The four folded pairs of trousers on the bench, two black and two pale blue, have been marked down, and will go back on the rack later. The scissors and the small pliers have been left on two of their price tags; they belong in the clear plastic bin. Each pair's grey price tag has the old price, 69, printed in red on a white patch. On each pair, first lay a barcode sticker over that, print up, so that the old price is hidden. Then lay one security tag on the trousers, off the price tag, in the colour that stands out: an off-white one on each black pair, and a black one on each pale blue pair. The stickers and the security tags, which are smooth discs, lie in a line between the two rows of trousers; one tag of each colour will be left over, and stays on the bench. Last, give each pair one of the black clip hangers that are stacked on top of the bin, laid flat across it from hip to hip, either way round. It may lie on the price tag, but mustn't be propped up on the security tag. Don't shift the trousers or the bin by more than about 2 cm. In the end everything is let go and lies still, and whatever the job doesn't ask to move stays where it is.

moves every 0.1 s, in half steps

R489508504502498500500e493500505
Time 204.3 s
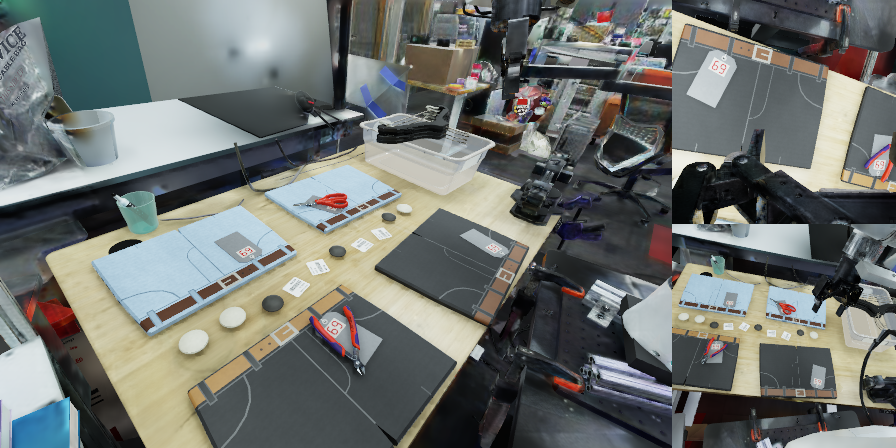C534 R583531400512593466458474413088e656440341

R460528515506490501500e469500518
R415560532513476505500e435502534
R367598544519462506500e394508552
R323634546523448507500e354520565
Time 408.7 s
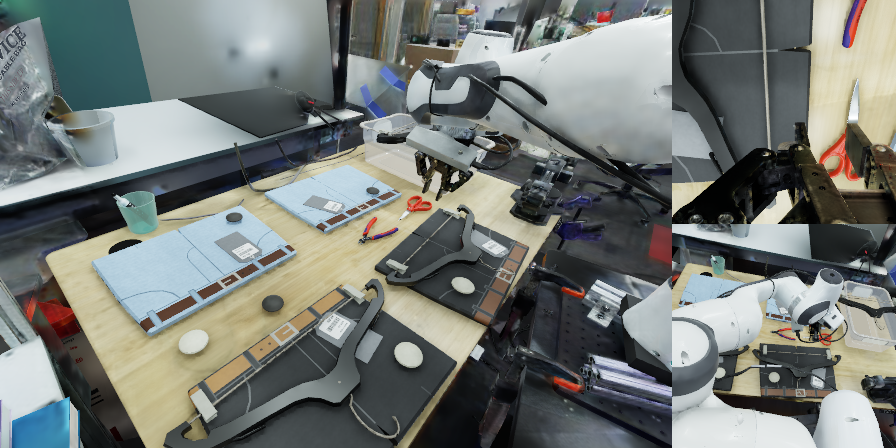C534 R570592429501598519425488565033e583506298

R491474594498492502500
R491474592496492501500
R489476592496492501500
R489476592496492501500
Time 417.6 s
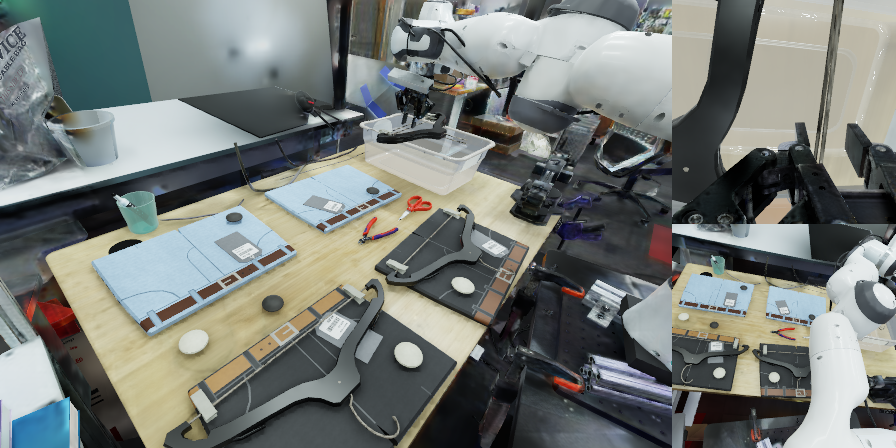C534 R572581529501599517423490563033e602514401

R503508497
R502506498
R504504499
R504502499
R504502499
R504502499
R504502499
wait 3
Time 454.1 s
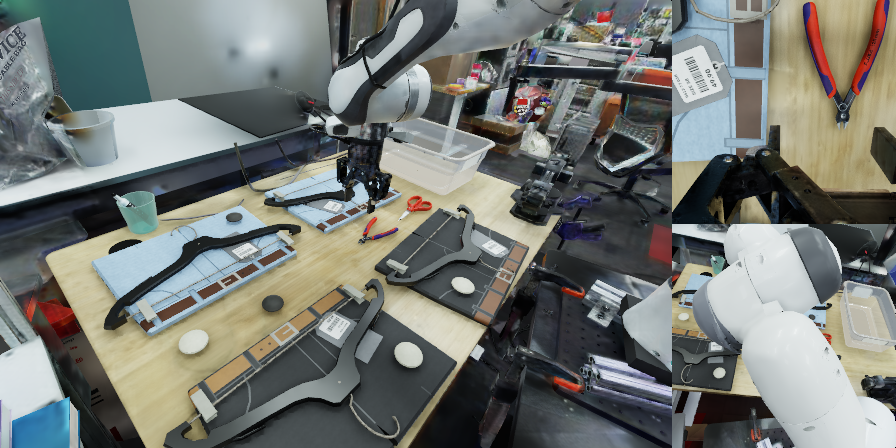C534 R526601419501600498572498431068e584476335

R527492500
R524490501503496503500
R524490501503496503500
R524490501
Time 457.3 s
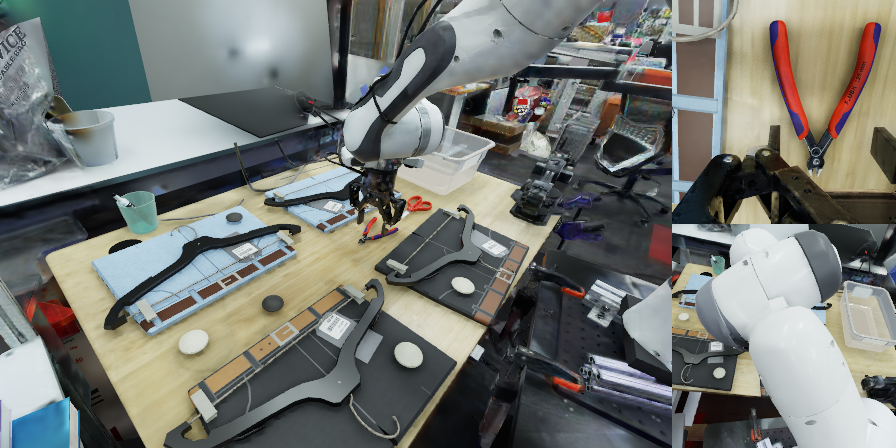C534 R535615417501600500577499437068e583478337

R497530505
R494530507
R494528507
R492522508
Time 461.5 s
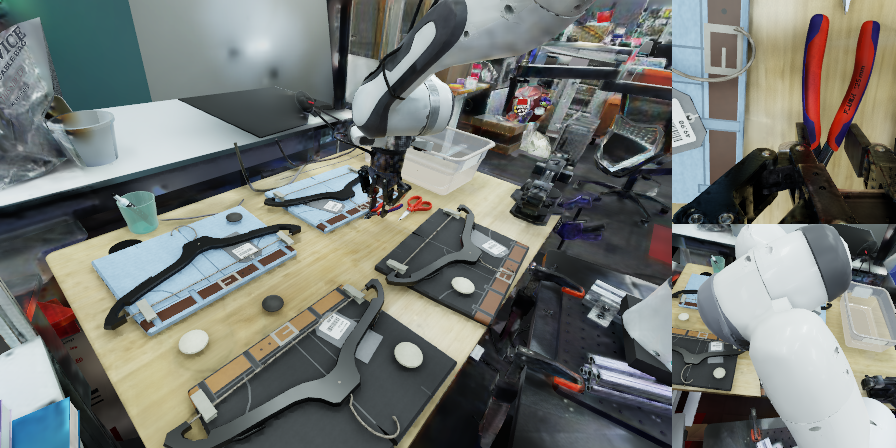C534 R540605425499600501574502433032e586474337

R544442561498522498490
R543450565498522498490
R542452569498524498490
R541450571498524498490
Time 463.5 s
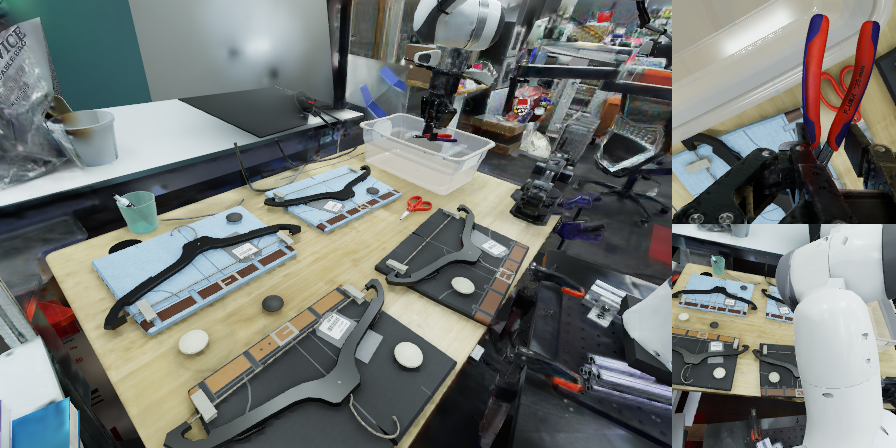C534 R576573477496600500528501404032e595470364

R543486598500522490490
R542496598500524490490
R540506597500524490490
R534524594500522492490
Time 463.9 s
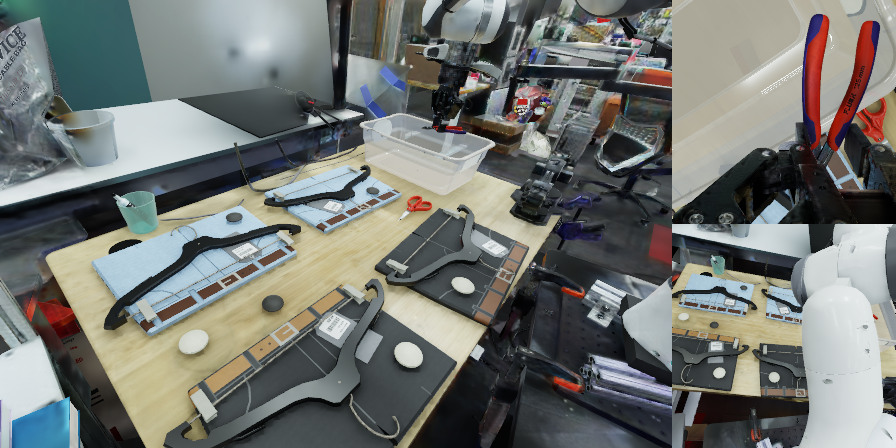C534 R585571489498600501518501402032e596474373

R530540593499522494490
R520564583499516496490
R514580573499510496490
R506594557497506495490
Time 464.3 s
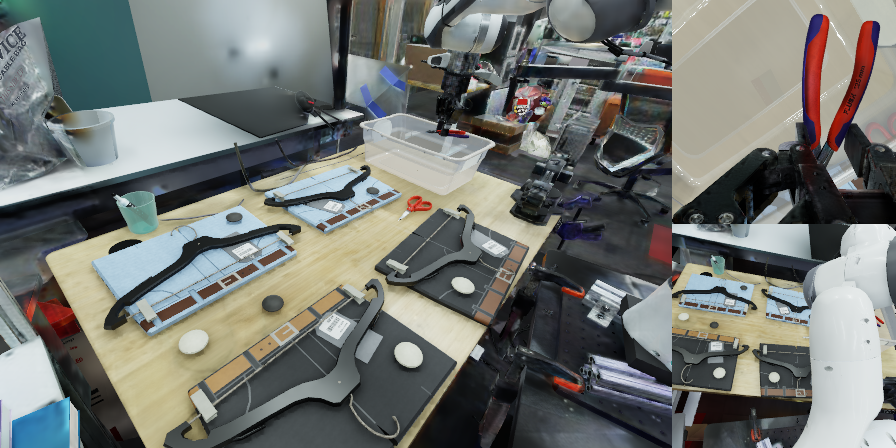C534 R592578498499600500511501401032e597481382

R498602547
R493606539
R492608537
R492608535
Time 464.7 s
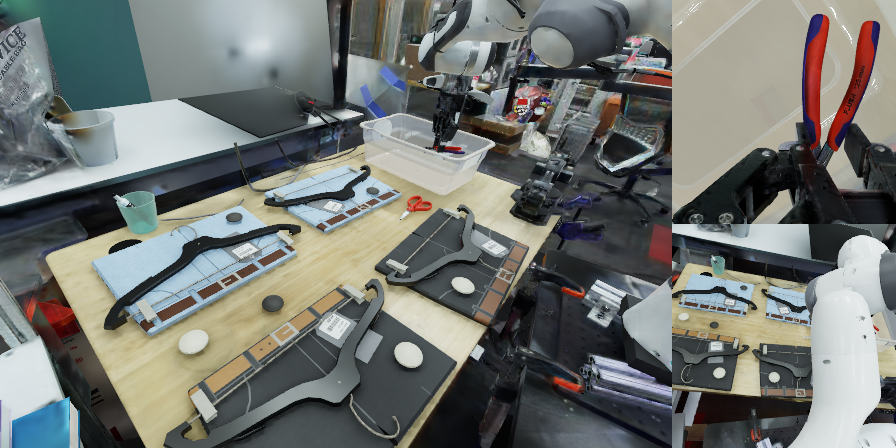C534 R593592500500600499510499400032e596490387

R492608535
R491578533
R491572531
R489566528
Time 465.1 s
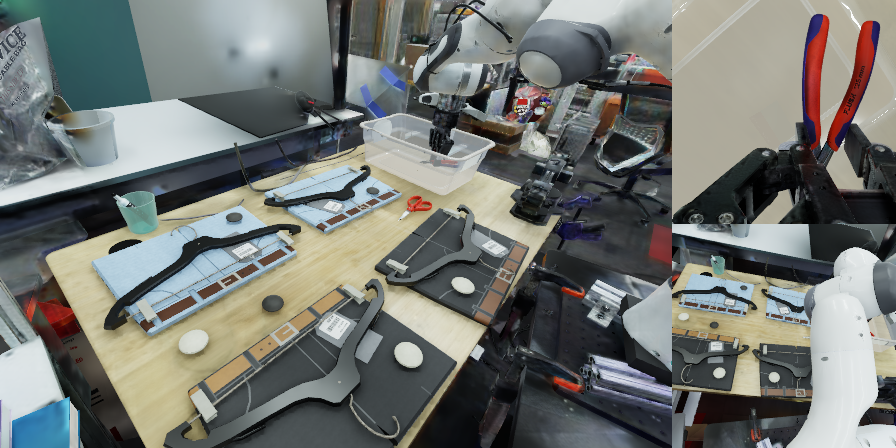C534 R593603501501600499509498400032e596496390

R488566526
R488554524
R489552522
R489546522
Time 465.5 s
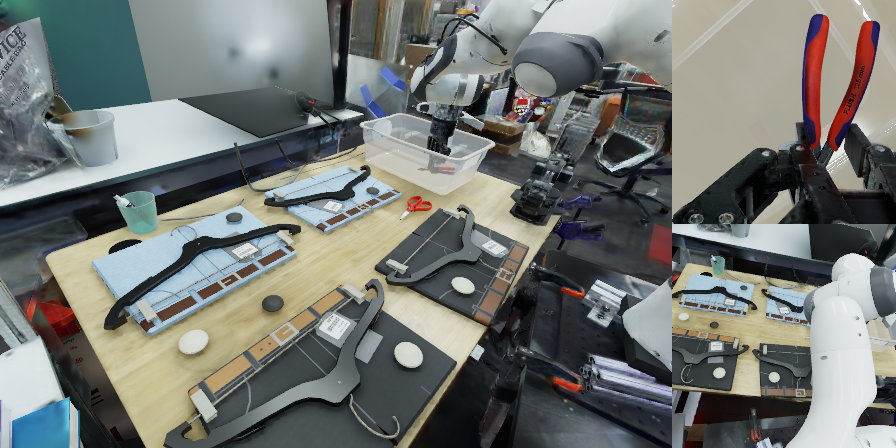C534 R593609501501600499509499400032e595500391

R489544522
R491542523
R491540523
R491540523
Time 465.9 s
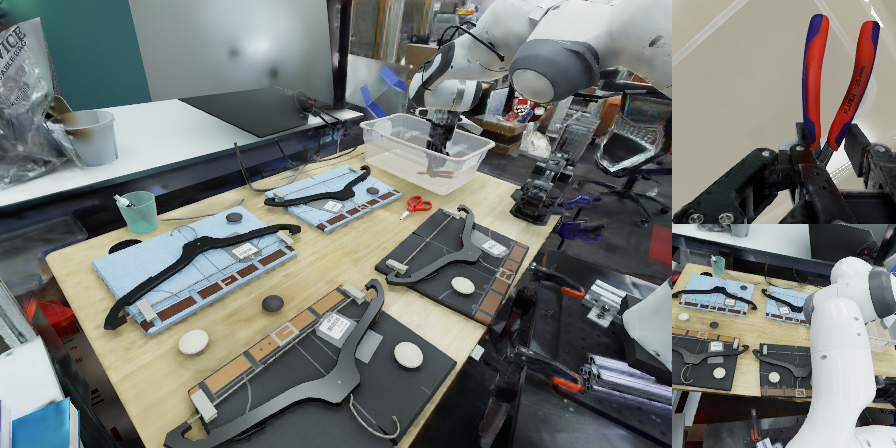C534 R593613502502600499509499400032e595502392

R489538522
R489538520
R489532520
R489526520
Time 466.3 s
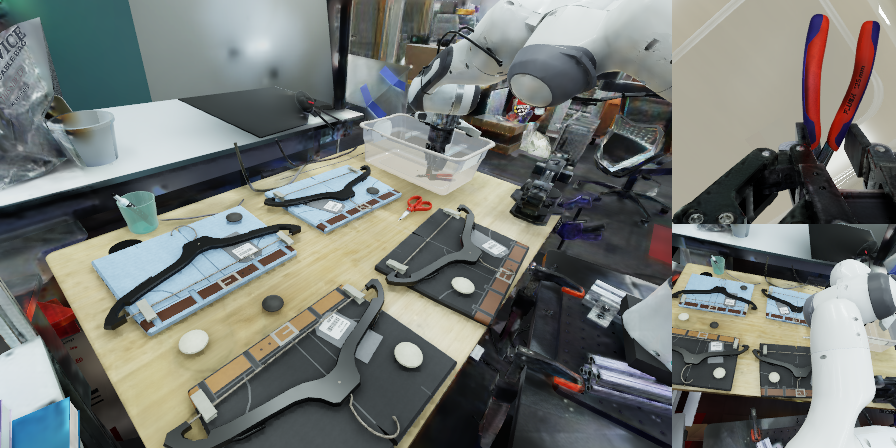C534 R593615502502600499509499400032e595503393

R489522520
R489520520
R491520521
R494518517
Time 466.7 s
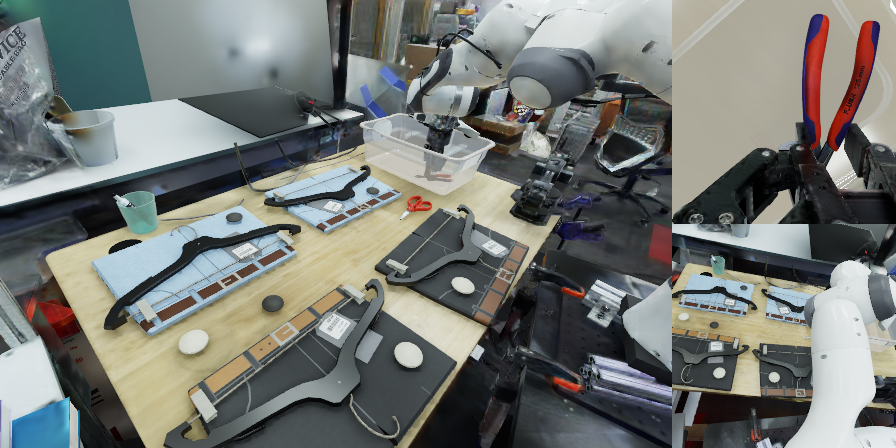C534 R592617503501600499509499400032e596504394

R497514512
R496508507
R498502502
R496498499
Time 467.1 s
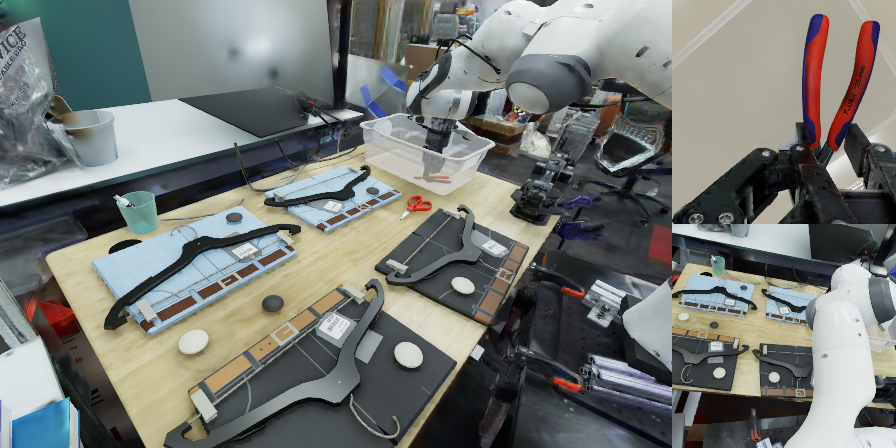C534 R592618505501600500510500401032e597506395

R498496498
R501496496
R501496496
R501496496
R501496496
R501496496
R501496496
R501496496
R501496496500502500527
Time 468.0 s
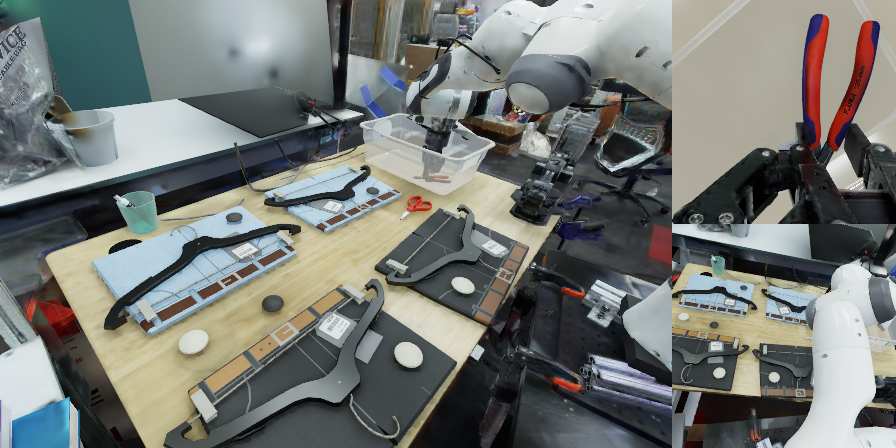C534 R592618505501600500510500401032e597506395

R501496496500502500527
R501498496500502500527
R501498496500502500519
R503498497500502500509
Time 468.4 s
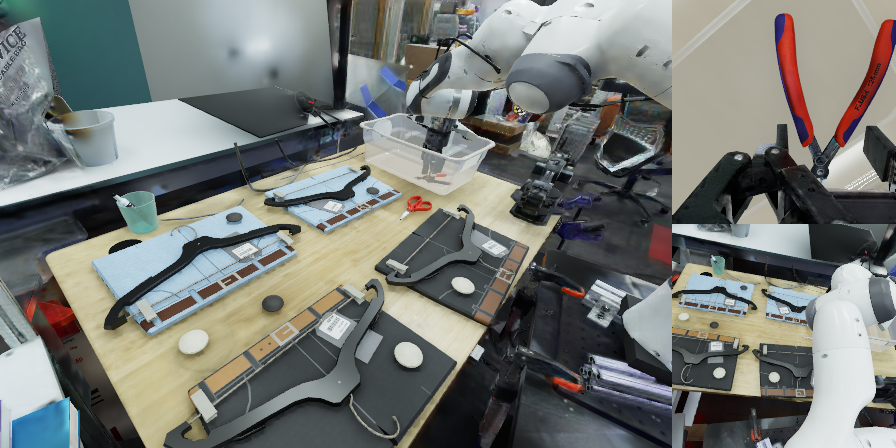C534 R592618505500600500510500401059e597506395

R501500496
hold
hold
hold
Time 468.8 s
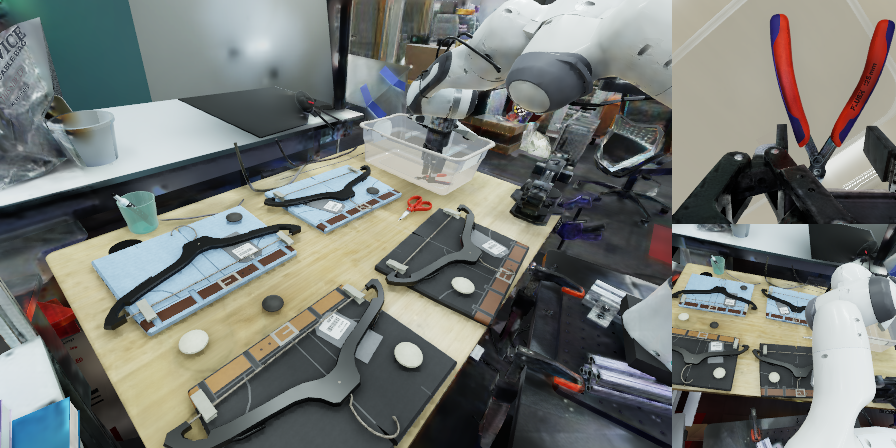C534 R592618504500600500510500400058e596506394

hold
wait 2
R502472500
R502444500
R500416498
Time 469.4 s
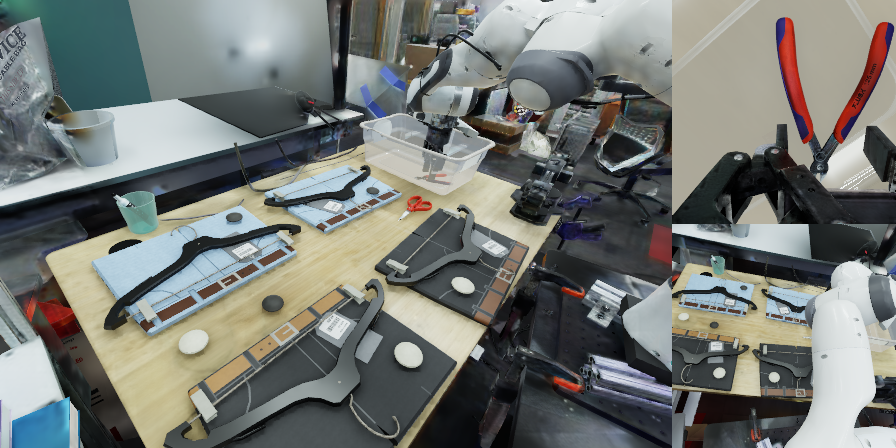C534 R592614505500600502509502400058e596504394

R497402493
R499396485
R502398480494498499500
R503402476493498496500
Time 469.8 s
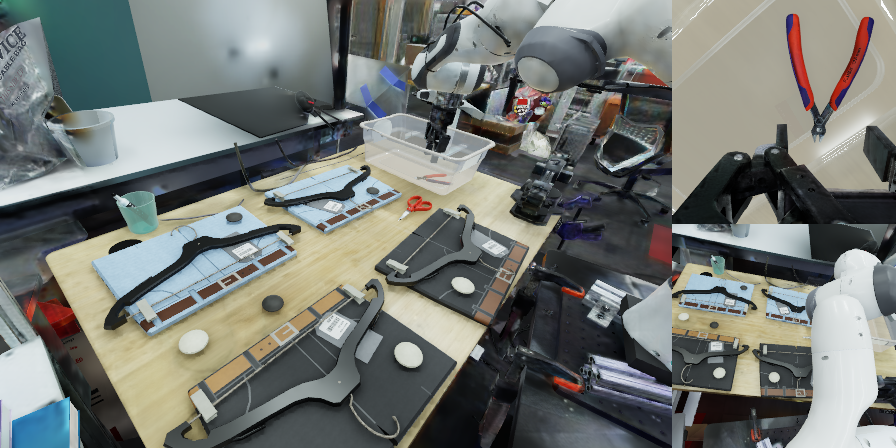C534 R590599506499600503509503400058e596496391

R502404472493498496500
R500404471493498496500
R500404471495498495500
R498406465495498495500
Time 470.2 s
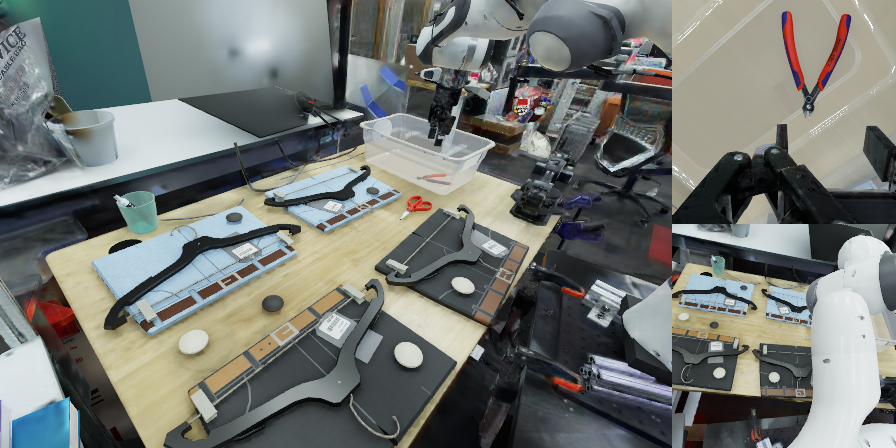C534 R589585505498600503509503400058e597489387

R495406460495496495500
R487424442493486494500
R479438428493474494500
R474470414495464495500
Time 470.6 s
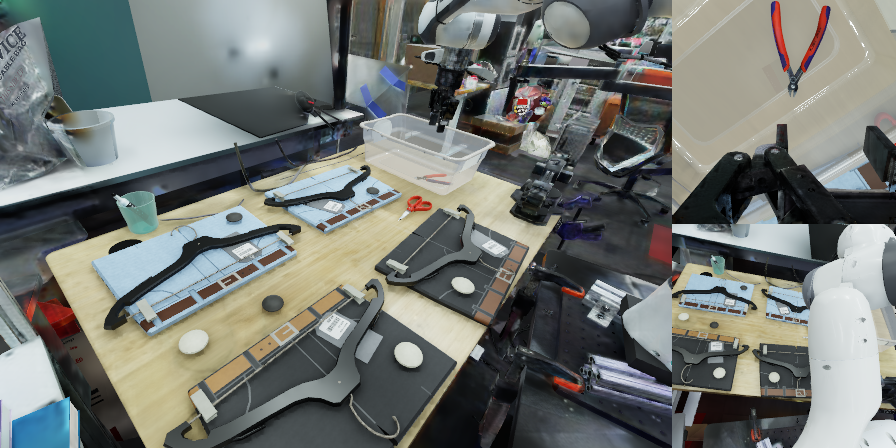C534 R587574500499600503513503401058e596482382

R472496406495458497500
R472518406497456495500
R475530410499454496500
R478536415499454496500
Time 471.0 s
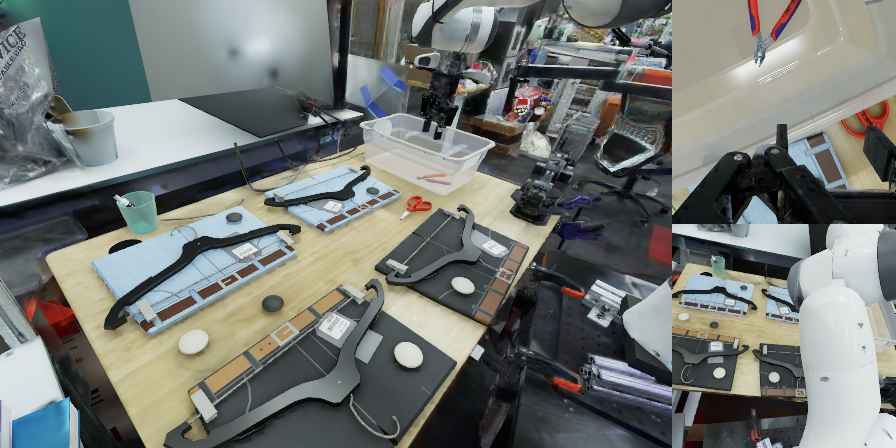C534 R580576487499600500531501405058e594476372

R478536417501454496500
R477536421500454498500
R473536420500452498500
R471536422500452500500
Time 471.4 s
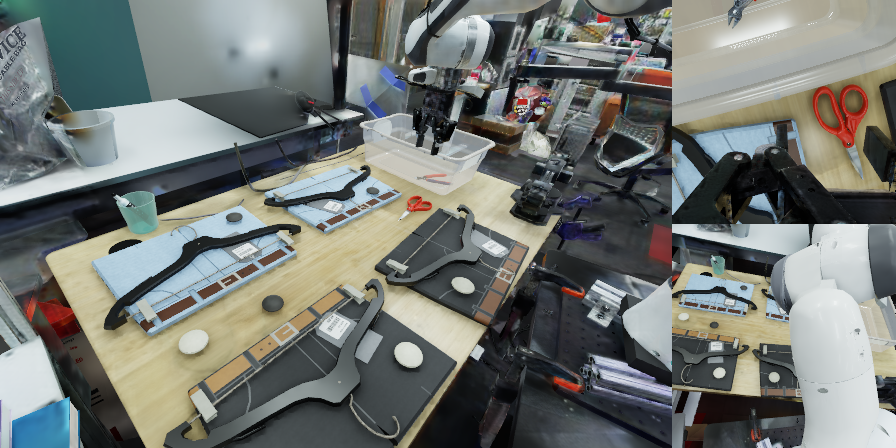C534 R575583474500600501549500413058e592474364

R470536424500452500500
R479520446500464500500
R482516453500466500500
R483512459500468500500
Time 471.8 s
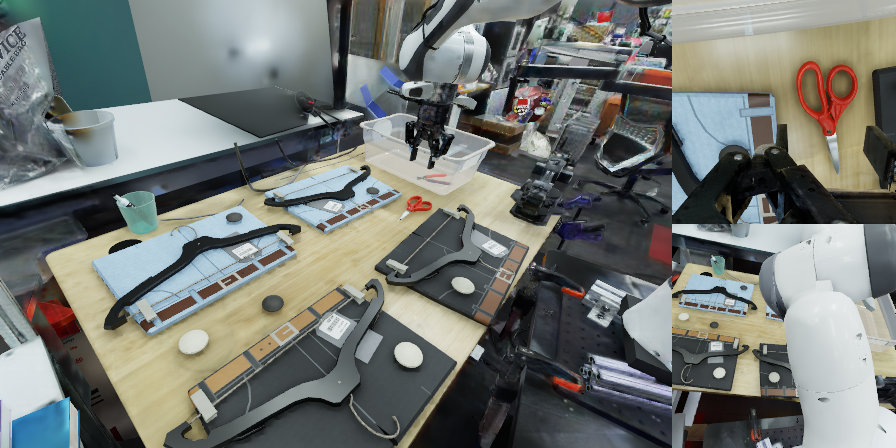C534 R571590463500600500564500423058e591471358

R482512461500468500500
R486508472500474500500
R489506477500478500500
R490502481500478500500
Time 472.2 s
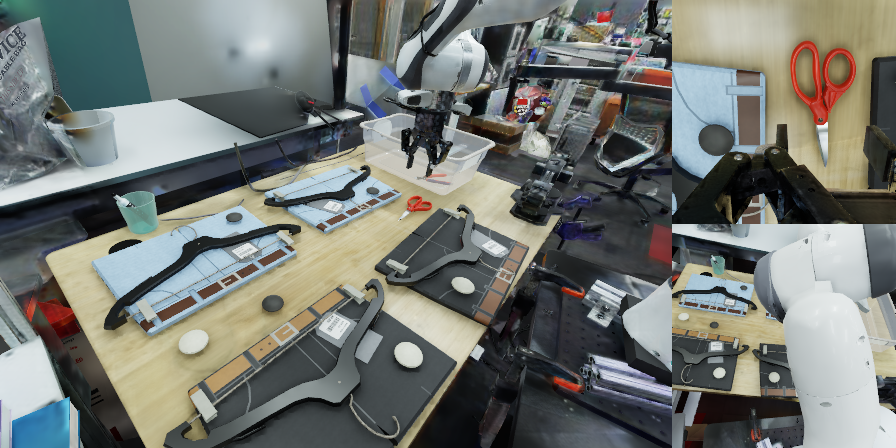C534 R568593458500600500571500430058e592470356

R491502484500480500500
R491500486502480500500
R490500488502482500500
R490500490502482500500
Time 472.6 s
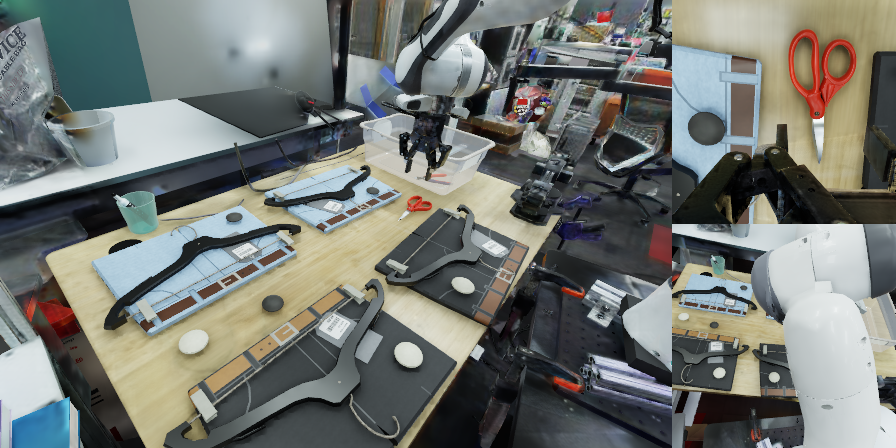C534 R567594455500600500574500433058e592470355

R490500490500484500500
R490498492500484500500
R493494496500486500500
R496492501502488500500
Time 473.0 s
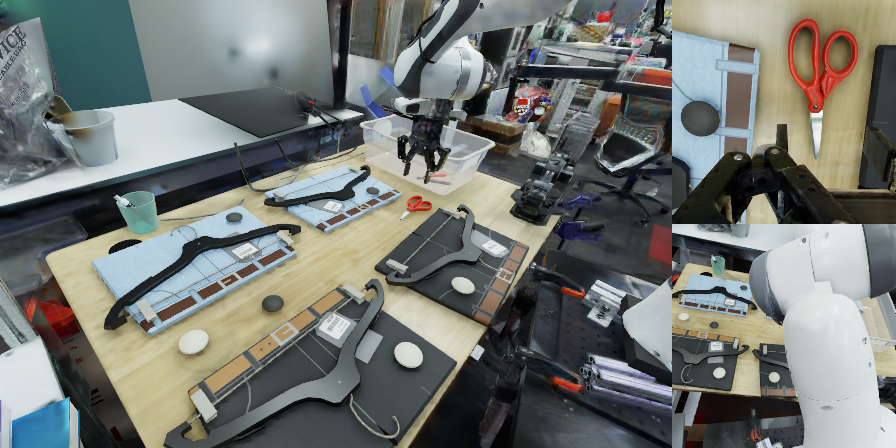C534 R566595453500600500577500436058e592470354

R497490503502490500500
R497490503502490500500
R497490503500490500500
R497490503500490500500
